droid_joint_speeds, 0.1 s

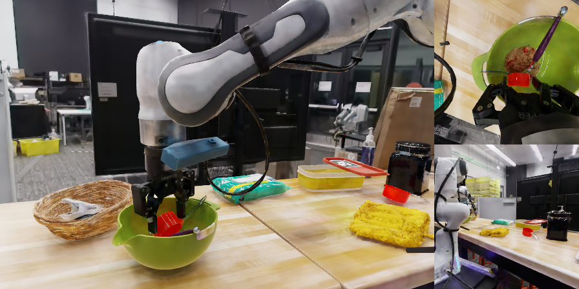R joints 41 11 -1 -110 -4 120 27, 469 369 55, 1 -7 -100, -24 97 -7, 71. Camera -31 618 318, 79 -58 -17, -59 -81 3

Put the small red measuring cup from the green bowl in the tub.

[-0.01, 0.01, 0.01, 0.02, -0.01, -0.03, 0.01, 0.25]
